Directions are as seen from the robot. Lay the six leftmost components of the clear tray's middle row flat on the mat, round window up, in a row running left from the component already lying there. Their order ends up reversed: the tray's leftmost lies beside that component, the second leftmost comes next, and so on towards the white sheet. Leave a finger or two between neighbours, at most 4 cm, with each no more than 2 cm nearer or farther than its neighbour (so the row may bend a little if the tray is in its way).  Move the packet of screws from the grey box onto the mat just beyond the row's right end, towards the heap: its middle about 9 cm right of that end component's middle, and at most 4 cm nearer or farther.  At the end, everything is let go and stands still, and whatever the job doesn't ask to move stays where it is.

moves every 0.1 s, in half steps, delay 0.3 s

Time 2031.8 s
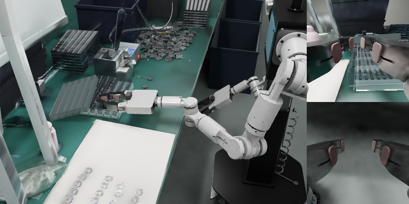C536 R577900771427567515520499598101e710772723 L435774627403512520521507598030e587769536 E500528

L500500500500500500505
L500500500500500500505
hold
hold
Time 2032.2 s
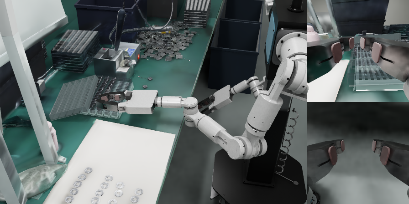C536 R577900771427567515520499598101e710772723 L435774627403512520521507598033e587769536 E500528

hold
L500500500500500500505
L500500500500500500505
hold
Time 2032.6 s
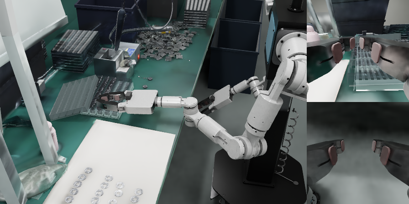C536 R577900771427567515520499598101e710772723 L435774627403512520521507598028e587769536 E500528

hold
hold
L500500500500500500506
hold
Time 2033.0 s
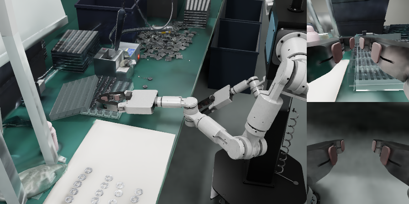C536 R577900771427567515520499598101e710772723 L435774627403512520520507598024e587769536 E500528

L500494502
L500488500
L503484505500500500517
L506482509500500500520
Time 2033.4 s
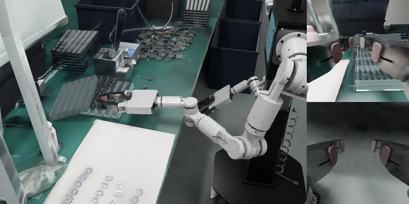C536 R577900771427567515520499598101e710772723 L435774627403512520521507598026e587769536 E500528

L508488519501500494514
L507494525501498485514
L508494529503496485500
L510494531504498487500
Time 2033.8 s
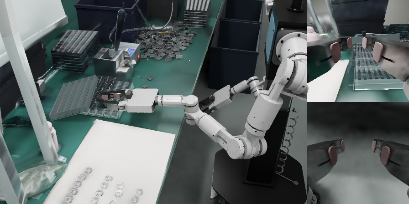C536 R577900771427567515520499598101e710772723 L437773628403515519520508598055e587769539 E500528

L509496525502498489500
L507496523502498487511e494494544
L507496527501498485512
L510496531501498485500
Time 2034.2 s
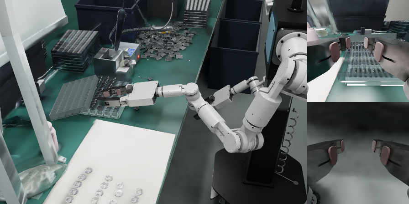C536 R576900771427567515520499598101e710772723 L438773633405525517518504598056e585767547 E500528

L508494531501498485500
L507494523502498489500
L507494523502498489511
L507496527502498487512
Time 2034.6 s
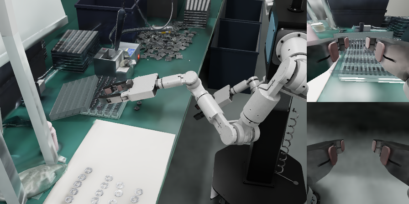C536 R576900771427567515520499598101e710772723 L441773639408536515517502598068e582764556 E500528

L508494529502496487500
L508494529501496485500e464460532
L507494523502498487500e462462514
L502488522500500492511
